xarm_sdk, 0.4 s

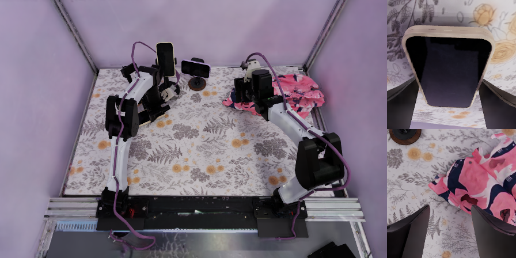R 440 -183 182, 83 23 -51, 27 -96 1, 56. L 436 236 30, -3 2 -100, -87 -49 2, 76. Camera -185 -8 955, 50 3 -87, 1 -100 -3
right.set_servo_cartesian([439.6, -182.7, 181.7, 179.3, -59.4, 16.1])
right.set_gripper_position(551)
left.set_servo_cartesian([436.1, 235.6, 30.1, 179.0, 1.7, -60.8])
left.set_gripper_position(748)

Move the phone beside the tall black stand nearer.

right.set_servo_cartesian([439.6, -182.7, 181.8, 179.3, -59.6, 16.1])
right.set_gripper_position(552)
left.set_servo_cartesian([401.5, 166.7, 64.0, 180.1, 0.1, -57.3])
left.set_gripper_position(343)
